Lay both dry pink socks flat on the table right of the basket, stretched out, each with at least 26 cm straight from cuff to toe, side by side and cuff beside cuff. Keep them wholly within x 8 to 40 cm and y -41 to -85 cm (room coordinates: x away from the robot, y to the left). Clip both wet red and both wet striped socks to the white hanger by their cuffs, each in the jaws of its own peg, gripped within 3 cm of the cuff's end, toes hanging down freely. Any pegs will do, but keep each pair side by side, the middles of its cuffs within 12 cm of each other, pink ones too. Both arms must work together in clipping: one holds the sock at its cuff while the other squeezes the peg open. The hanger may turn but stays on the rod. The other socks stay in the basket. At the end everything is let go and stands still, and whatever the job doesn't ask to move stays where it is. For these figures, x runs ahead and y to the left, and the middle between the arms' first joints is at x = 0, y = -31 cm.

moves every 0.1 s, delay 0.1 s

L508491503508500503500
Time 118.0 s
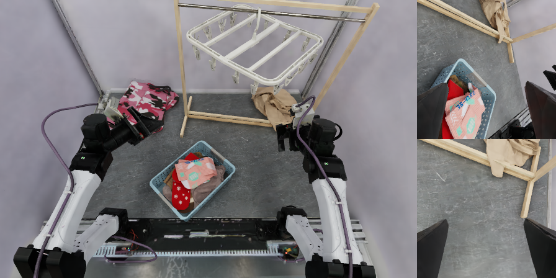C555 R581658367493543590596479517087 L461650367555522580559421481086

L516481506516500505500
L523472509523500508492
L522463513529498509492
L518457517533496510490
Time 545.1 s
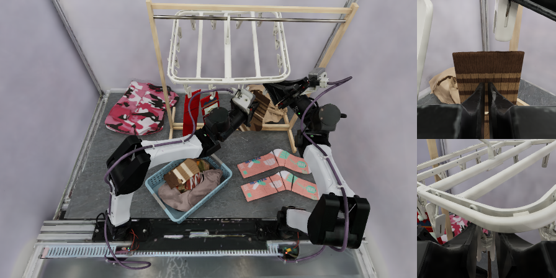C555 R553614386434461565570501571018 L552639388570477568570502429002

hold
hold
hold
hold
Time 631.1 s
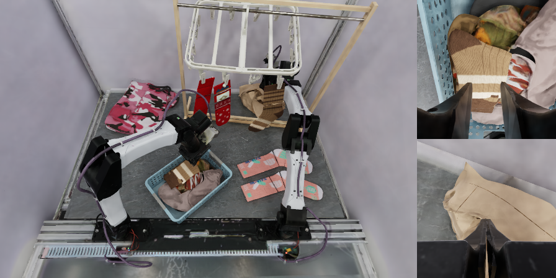C555 R573688465464549579591502541000 L492695357522596520570499428031

R499509500
R500506502
R500502504503500500500
R500498506505500500500
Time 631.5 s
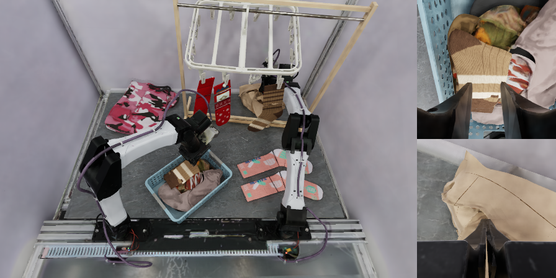C555 R573693464464552577591504541000 L492695357522596520570499428031

R500498506505500500500
R500499506505500500500
R500497506505500500500
R499499506505500500500
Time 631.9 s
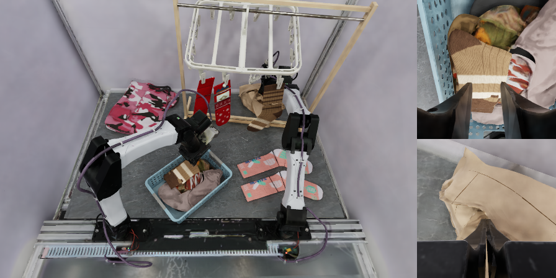C555 R573695464464552577591503541000 L492695357522596520570499428031

R500502506504500500500
R500503505504500500500
R500505505503500500500
R500508504
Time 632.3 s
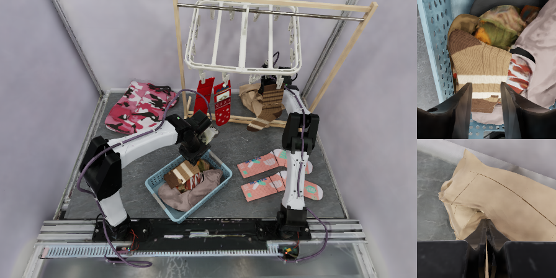C555 R573695464464550578591502541000 L492695357522596520570499428031

R500509504
R500512504
R500500500
hold
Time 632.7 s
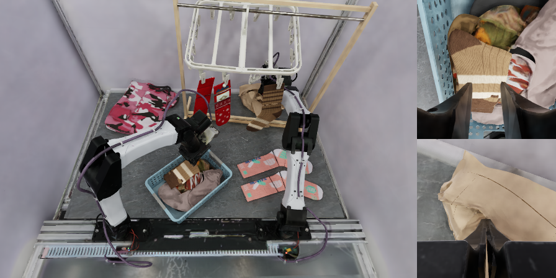C555 R573696465464549579591502541000 L492695357522596520570499428031

hold
hold
R500505499
R500507499
R500509498
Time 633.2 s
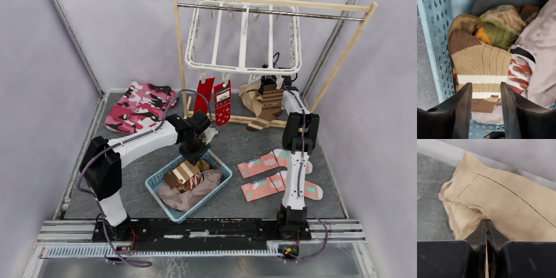C555 R573695464464549579591502541000 L492695357522596520570499428031

R499509499
R499509500
R499509500
R500508500
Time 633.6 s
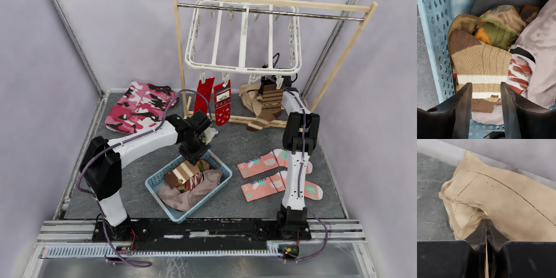C555 R573696464464548580591501541000 L492695357522596520570499428031

R500508500
R500508500
R500508500
R500508500
R500508500
R500507500
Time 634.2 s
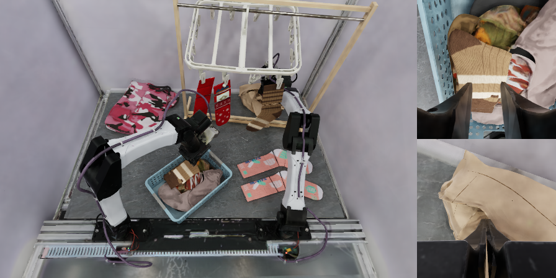C555 R573696464464548580591501541000 L492695357522596520570499428031

R500507500
R500507500
R499507500
R499506500
R500506500
R500506500
R500506500
R499506500
R500506500
R500506500
R500505500
R500505500
R500505500
R500504500
R500504499
R500504499
R500504499
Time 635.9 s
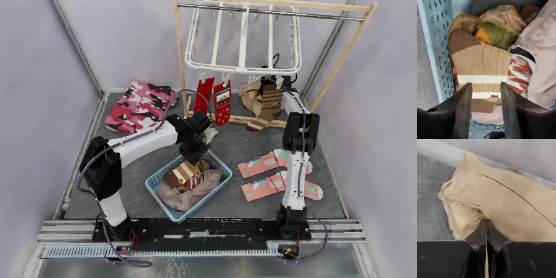C555 R573696465463547580591501541000 L492695357521596520570499429031

R500504499 L499503500500500502500
R500504499 L498505499500501503500
R500504499 L497506499500501503500
R501504499 L495509499500501504500
R501504499 L494512498500501505500
R501504499 L494513498500501506500
R500504498 L494515498500501506500
R501504498 L494515499501501506500
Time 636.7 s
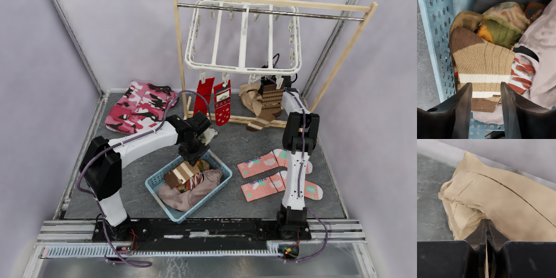C555 R573696465463547580591501541000 L491696357519596521570501429031

R501504498 L494516498500502506500
R501504498 L494516498500502507500
R500504498 L496516499501502506500
R500503498 L496516499501502506500
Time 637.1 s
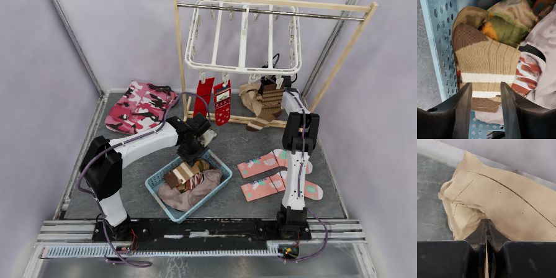C555 R573696465463547580591501541000 L490698357516596521570504429031

R500504498 L496518498500502506500
R501503498 L496518499500502505500
R501504499 L497517499500502505500
R500503499 L498518499500503504500
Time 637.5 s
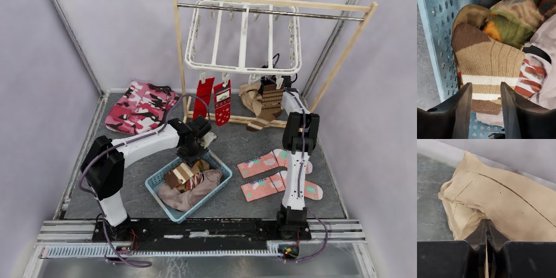C555 R573696465463547580591501541000 L489700357514597521570506429031

R500503498 L499517500500503504500
R500503499 L500517500500503503500
R501503499 L499517499500502503500
R501503499 L499518499500502503500
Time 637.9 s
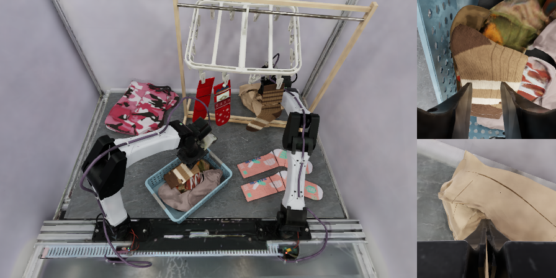C555 R573696465463547580591501541000 L489703357513597521570506429031

R501503499 L499517499500502503500
R500503499 L500517499500502503500
R500503499 L500518499500502503500
R500503499 L499519499500502503500
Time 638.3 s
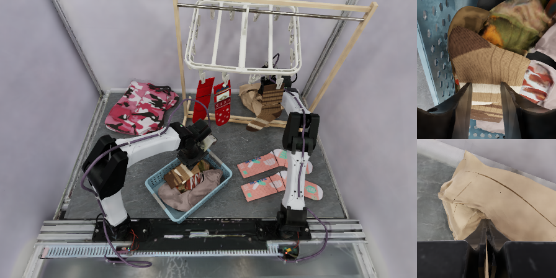C555 R573696465463547580591501541000 L488704357513597521570506429031

R501503499 L500500500500500500500
R501503499 L500500500
R501503499
R501503499
R500503499 L501502498
R500503499 L500503497
R500503499 L499503498500500500495
R501503499 L499503498500500500495
